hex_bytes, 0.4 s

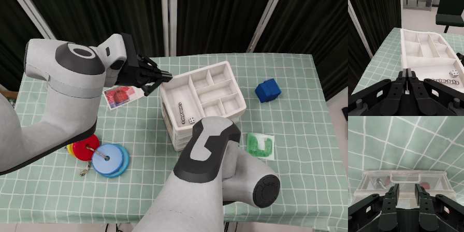R 120 764 213, -20 83 52, -94 -1 -34, 28. L -21 584 356, 80 56 21, 26 0 -97, 1. Camera 847, 1 93 38, 100 -1 0

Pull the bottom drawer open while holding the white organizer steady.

9687F49A8800800800AB5800800800800800800FFD
